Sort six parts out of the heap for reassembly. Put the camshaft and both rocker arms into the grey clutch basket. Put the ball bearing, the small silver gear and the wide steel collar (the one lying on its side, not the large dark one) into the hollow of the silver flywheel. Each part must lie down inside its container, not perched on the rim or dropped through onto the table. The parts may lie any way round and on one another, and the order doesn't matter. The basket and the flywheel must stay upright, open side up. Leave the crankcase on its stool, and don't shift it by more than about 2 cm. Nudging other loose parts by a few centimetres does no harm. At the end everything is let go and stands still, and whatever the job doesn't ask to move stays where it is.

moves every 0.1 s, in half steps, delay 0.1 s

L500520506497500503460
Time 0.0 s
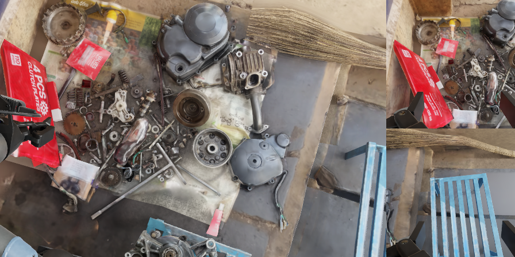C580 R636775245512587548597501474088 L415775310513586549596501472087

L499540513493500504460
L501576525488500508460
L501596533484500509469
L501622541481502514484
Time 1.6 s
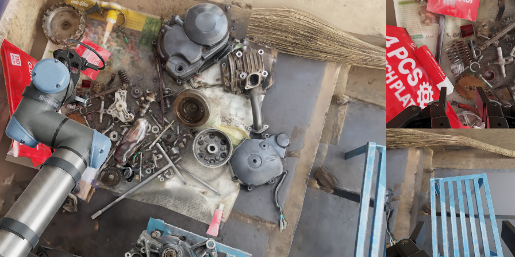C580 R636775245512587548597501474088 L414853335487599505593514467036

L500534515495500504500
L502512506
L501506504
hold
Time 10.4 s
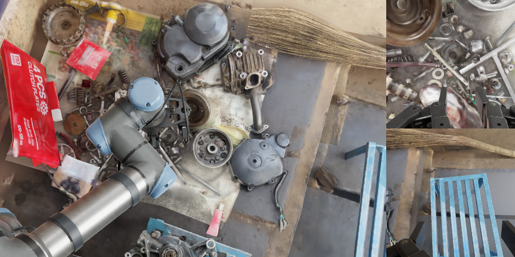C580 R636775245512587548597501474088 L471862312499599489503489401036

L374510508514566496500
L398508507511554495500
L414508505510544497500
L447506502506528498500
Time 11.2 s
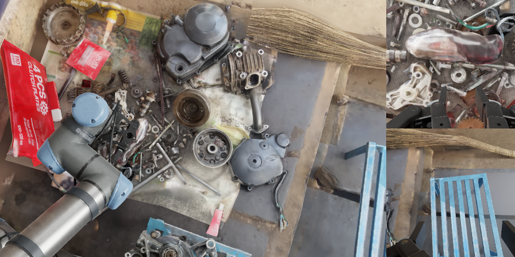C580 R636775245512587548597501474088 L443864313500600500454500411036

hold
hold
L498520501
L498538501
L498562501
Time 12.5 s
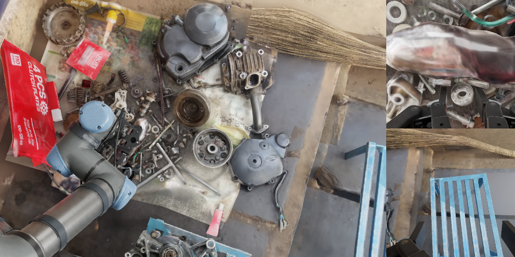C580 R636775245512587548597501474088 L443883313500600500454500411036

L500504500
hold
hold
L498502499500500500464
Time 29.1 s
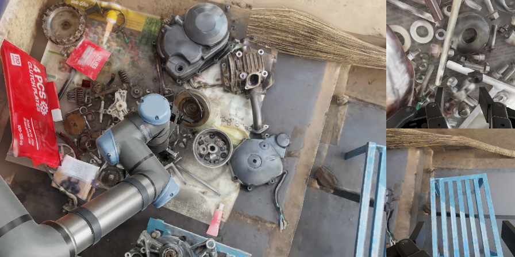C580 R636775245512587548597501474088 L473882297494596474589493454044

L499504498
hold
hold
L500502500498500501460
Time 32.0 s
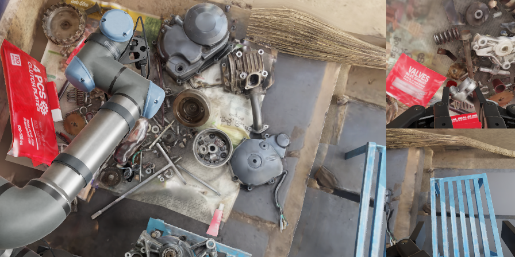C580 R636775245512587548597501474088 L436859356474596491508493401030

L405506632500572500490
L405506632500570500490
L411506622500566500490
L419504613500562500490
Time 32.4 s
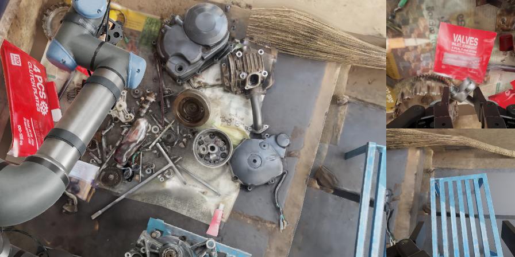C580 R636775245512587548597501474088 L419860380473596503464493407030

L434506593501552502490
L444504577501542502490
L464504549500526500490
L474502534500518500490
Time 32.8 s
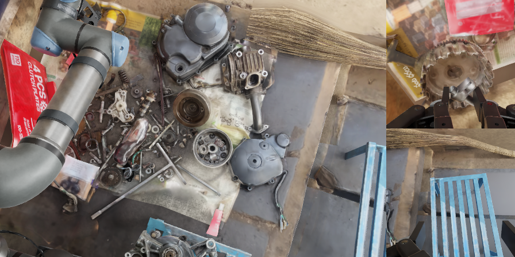C580 R636775245512587548597501474088 L407860396475596512437493423030

L491504513500508500490
L495502505
hold
hold
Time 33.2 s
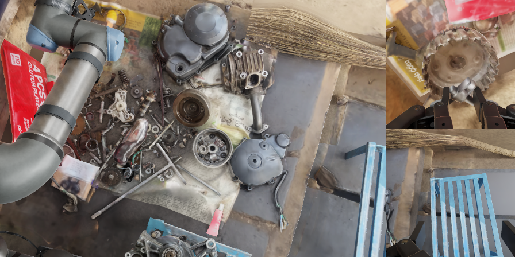C580 R636775245512587548597501474088 L405860399476596513433493426030

L495522504
L489540505
L483562505
L481568505
L483562505
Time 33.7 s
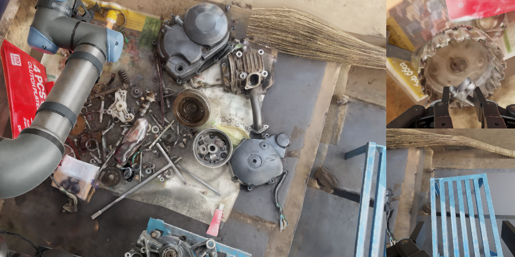C580 R636775245512587548597501474088 L403868400476596513433493426030

L486552504
L492534502
L494524502
L498510501
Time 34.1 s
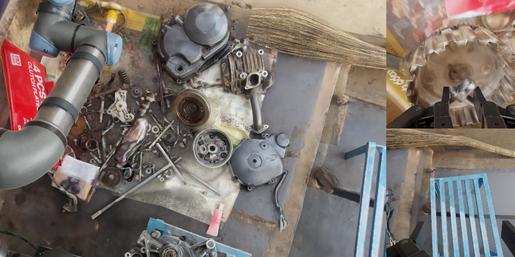C580 R636775245512587548597501474088 L401876401476596513433493426030

L498504501
L499502498
hold
L499502498500500500514
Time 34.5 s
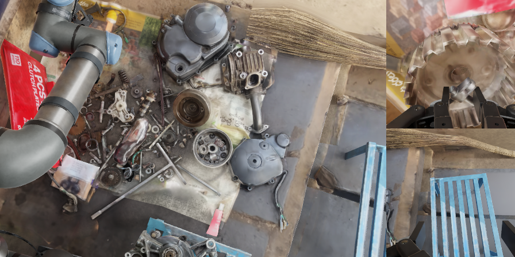C580 R636775245512587548597501474088 L401877401476596513433493426030

L500500500500500500507
L500500500500500500507
hold
hold
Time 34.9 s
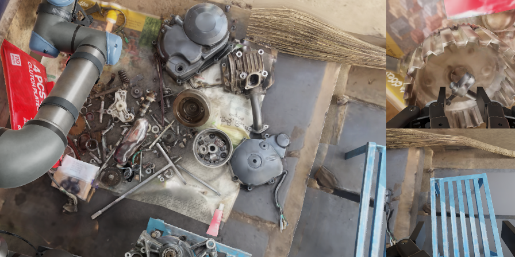C580 R636775245512587548597501474088 L401877401476596513433493426038

hold
hold
L505480496
L511458495
L523422485
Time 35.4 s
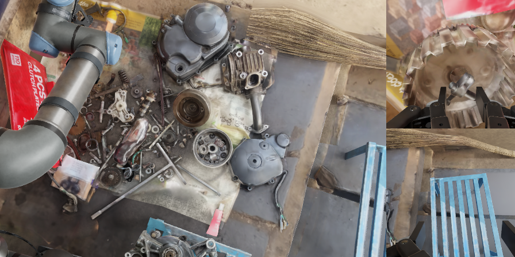C580 R636775245512587548597501474088 L401875400475596513433492426037

L531402477
L543414445502476493500
L548444416501454489500
L556480385502432483500
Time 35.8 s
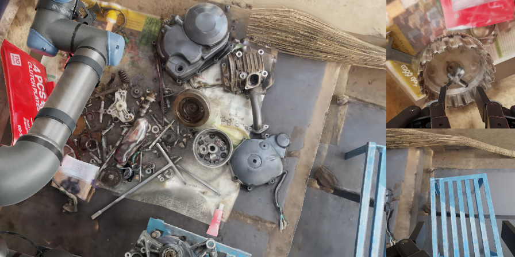C580 R636775245512587548597501474088 L407861394477597511438494421037

L556498373502428483500
L556508364504424482500
L559510366504424484500
L559510366504426482500
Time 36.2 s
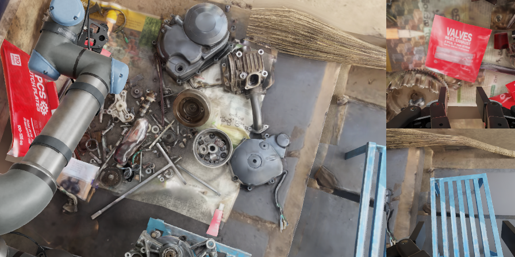C580 R636775245512587548597501474088 L417861371484599503479500402037

L559510366504426482500
L554508373504430482500
L551508384502434485500
L543506405503446487500
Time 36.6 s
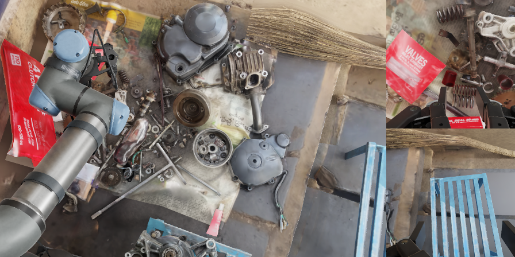C580 R636775245512587548597501474088 L427863347494600500525501403037

L535504422502456491500
L522502451502472493500
L515502465501482496500
L506500486501492498500
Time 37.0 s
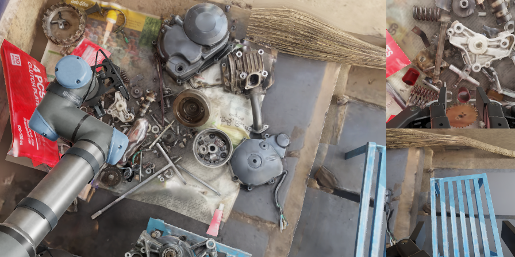C580 R636775245512587548597501474088 L433864334499600500549500413037

L504500493
hold
hold
hold
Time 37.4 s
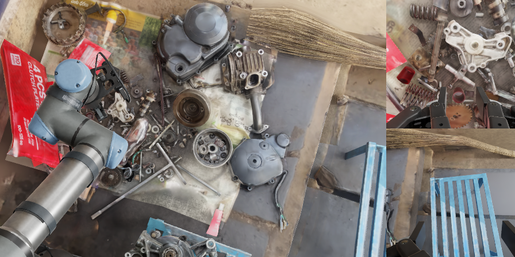C580 R636775245512587548597501474088 L433864333500600500551500414037

hold
L499518498500498500508
L501536496500494500508
L501562496500492500508
L501572496500492500500
L499570496
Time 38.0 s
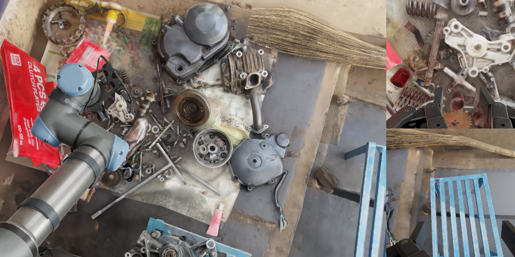C580 R636775245512587548597501474088 L433871332500600500554500416045

L499560498
L500544500
L500538500
L499524498
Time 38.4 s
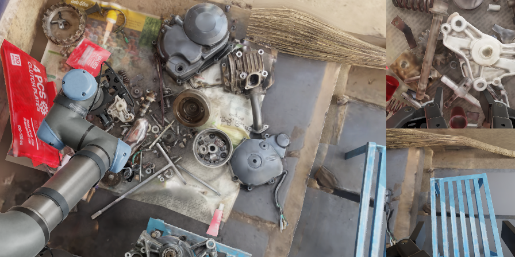C580 R636775245512587548597501474088 L433881332500600500555500417046

L499520498
L499510498
L500506500
hold
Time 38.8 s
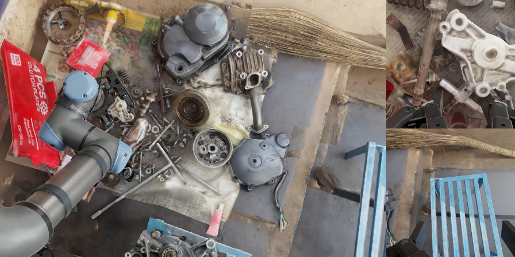C580 R636775245512587548597501474088 L433884332500600500555500417046

hold
L500500500500500500460
L500500500500500500460
L500500500500500500460
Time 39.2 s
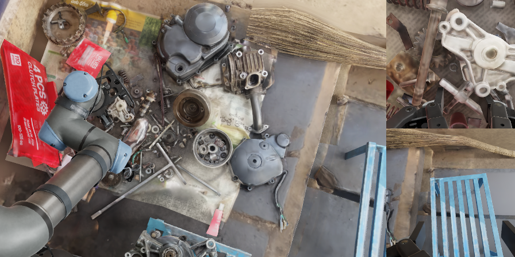C580 R636775245512587548597501474088 L433884332500600500555500417039

L500500500500500500466
L500500500500500500466
L500500500500500500466
hold
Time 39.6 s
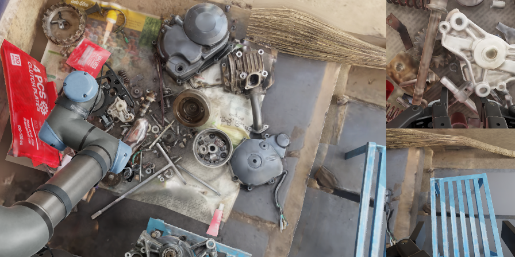C580 R636775245512587548597501474088 L433884332500600500555500417034

hold
L494498502
L490498503
L488494503
L493492504
L497472503
L499454502
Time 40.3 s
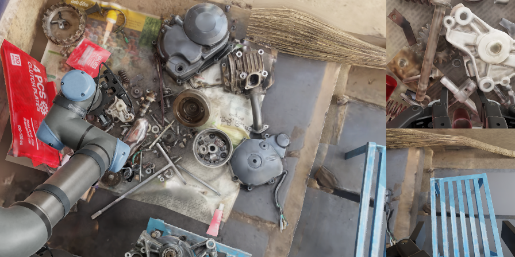C580 R636775245512587548597501474088 L432883332500600500555500417034

L499418504
L498396507
L487392537500512500490
L477406560501526502490
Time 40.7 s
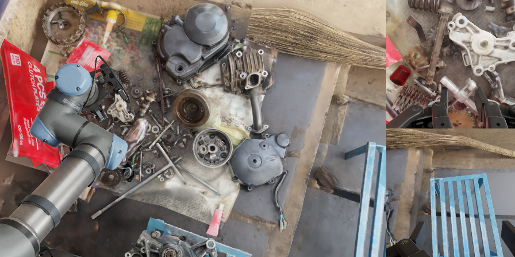C580 R636775245512587548597501474088 L431869333500600500555500416034

L464444595499556502490
L459472609499576504490
L452498627499588504490
L449502632499586504490
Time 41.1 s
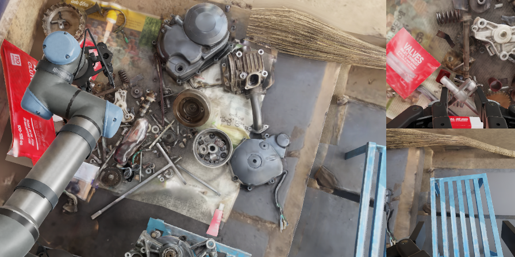C580 R636775245512587548597501474088 L425859350498600500522500402034

L446506637499584504490
L448506635499584504490
L451506625501578504490
L456506618499572504490
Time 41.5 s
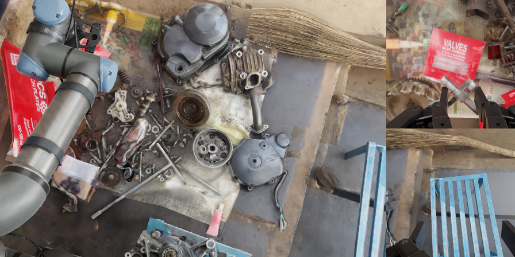C580 R636775245512587548597501474088 L416860374496600501469500405034

L464504595499558504490
L470504579499550504490
L478502549501532502490
L485502535500520500490
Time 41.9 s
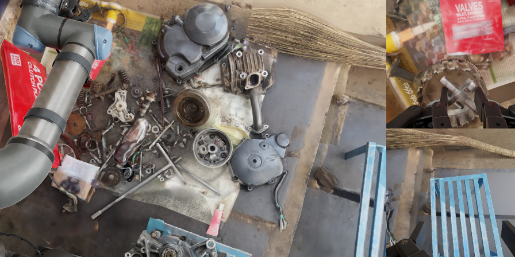C580 R636775245512587548597501474088 L410860391494600503437498423034

L494500514500508500490
L498500507
hold
hold
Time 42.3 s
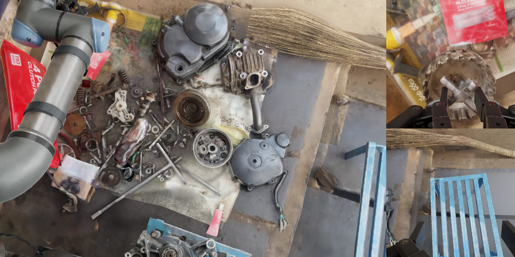C580 R636775245512587548597501474088 L409861394494600503432498427034

hold
L500516500
L498534501
L496552499
L496558499
L496554499
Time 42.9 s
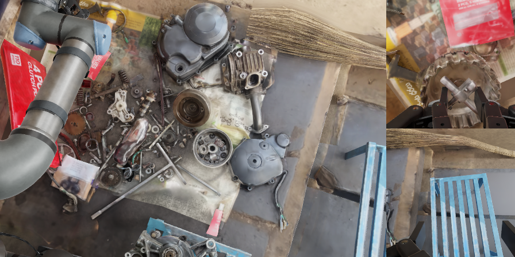C580 R636775245512587548597501474088 L409866394494600503432498427034

L496546501
L496530501
L496520501
L498510501
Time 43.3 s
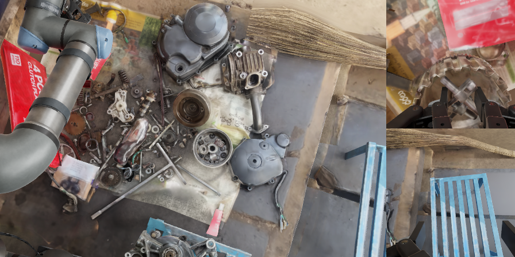C580 R636775245512587548597501474088 L408874394494600503432498427034

L498506499
hold
hold
hold
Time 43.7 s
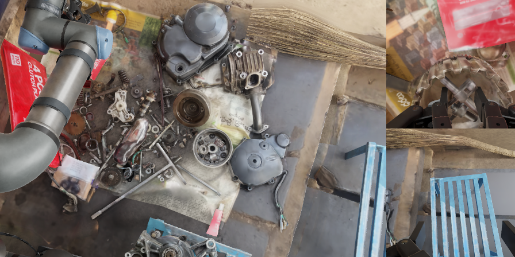C580 R636775245512587548597501474088 L408875394494600503432498427034

hold
L498500501500500500514
L500498500500500500507
L500498500500500500507
hold
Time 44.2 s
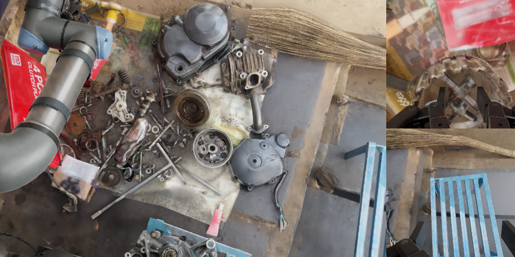C580 R636775245512587548597501474088 L408875394494600503432498427041

hold
hold
hold
L502476499
L504452499
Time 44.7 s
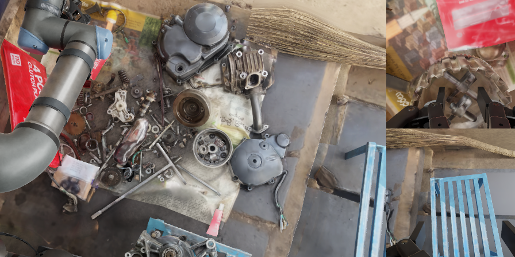C580 R636775245512587548597501474088 L408874394494600503432498427041

L517418487
L529402476500498500500
L556428447501460498500
L575468426501422498500
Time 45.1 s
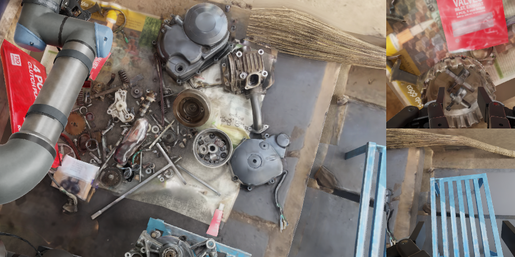C580 R636775245512587548597501474088 L411861391494600503434498425041

L599502400503396495500
L607506390501398496500
L612508385503398495500
L613506384501398496500
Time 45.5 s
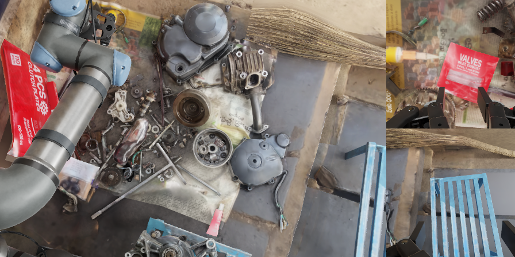C580 R636775245512587548597501474088 L428859373495600501488500401041

L613506384503398495500
L612506385501400496500
L605506392501406496500
L597506401501412498500
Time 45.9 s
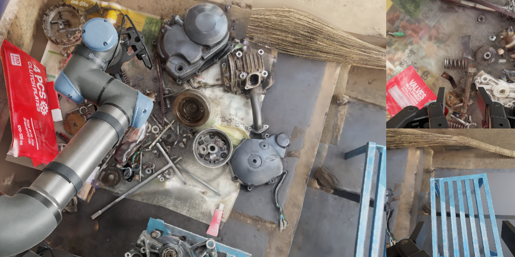C580 R636775245512587548597501474088 L449860352498600500550501413041

L580506420501428498500
L565506433501440498500
L542504457501462498500
L529502469501474498500
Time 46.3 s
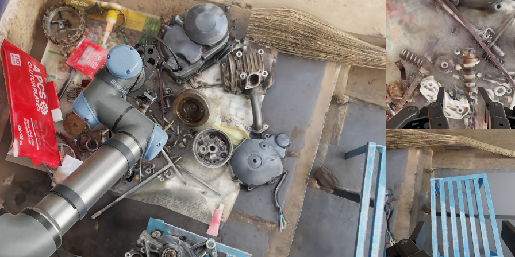C580 R636775245512587548597501474088 L463861338500600500583500444041

L513500488500490500500
L505500495
hold
hold
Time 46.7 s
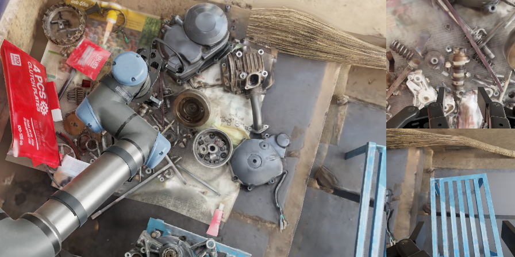C580 R636775245512587548597501474088 L465861336500600500587500450041

hold
L502520499500502500500
L502540501500506500500
L502564499500508500500
L502572499500508500500
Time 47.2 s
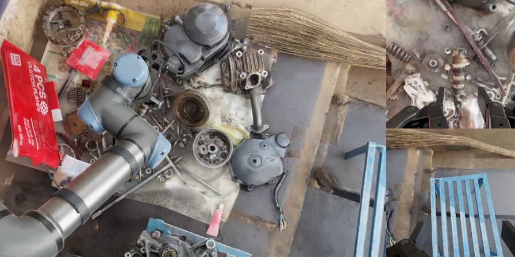C580 R636775245512587548597501474088 L466865336500600500586500448041

L499570498
L499560498
L499546498
L499538498
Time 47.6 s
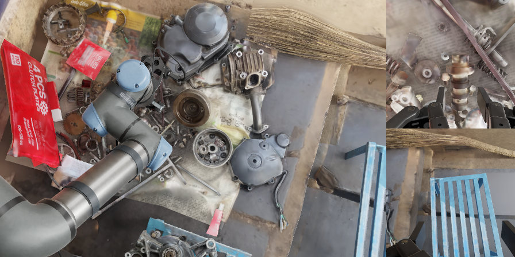C580 R636775245512587548597501474088 L466877336500600500584500446041

L499526498
L499518498
L499508498
L499504498
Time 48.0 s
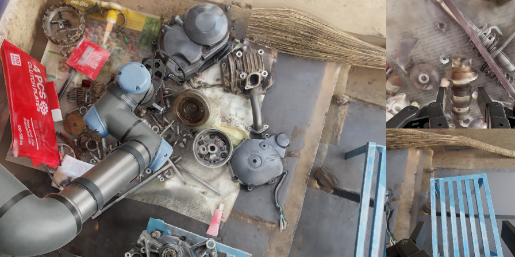C580 R636775245512587548597501474088 L466881336500600500584500446041

hold
hold
hold
L500502500500500500460
L500500500500500500460
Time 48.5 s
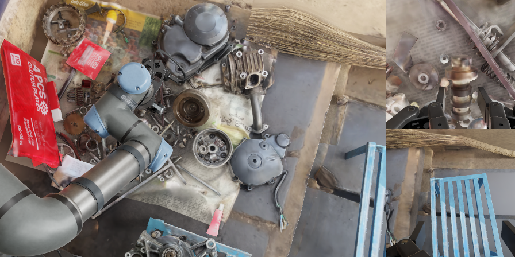C580 R636775245512587548597501474088 L466881336500600500584500446040

L500500500500500500461
L500500500500500500476
L500500500500500500475
L500500500500500500475
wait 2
L500478500
L500456500
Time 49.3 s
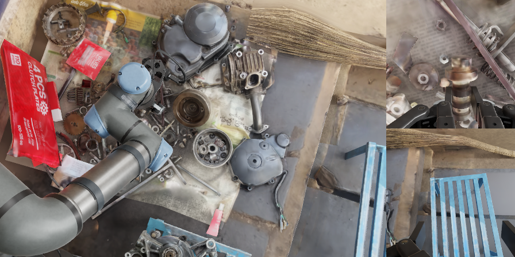C580 R636775245512587548597501474088 L466881336500600500584500446024

L497416505
L494396510
L465394539501512502490
L437410565503524503490
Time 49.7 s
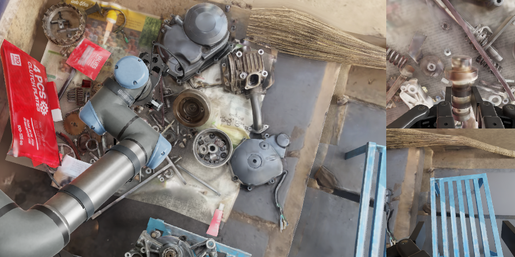C580 R636775245512587548597501474088 L464867336500600500584500445024

L407450594504536505490
L399478600506538507490
L392502606504540507490
L392502604504538507490
